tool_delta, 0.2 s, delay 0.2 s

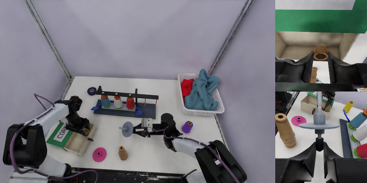R -18 708 306, -99 10 4, 2 -26 97, 17. L -310 791 335, -2 100 -5, 30 6 95, 35. Camera 849, 0 77 63, 100 0 0

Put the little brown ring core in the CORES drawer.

R500500500500500500483 L502509519497502501465
